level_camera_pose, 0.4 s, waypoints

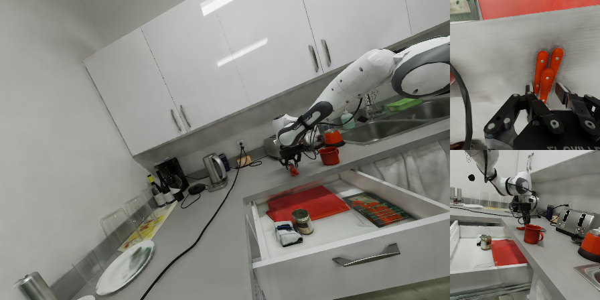R 298 386 844, 1 98 21, -98 -3 19, 41. Camera 413, -6 14 99, 93 38 0
R575596461501598521402497519041

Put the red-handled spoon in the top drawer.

R575596461502598521402498520000
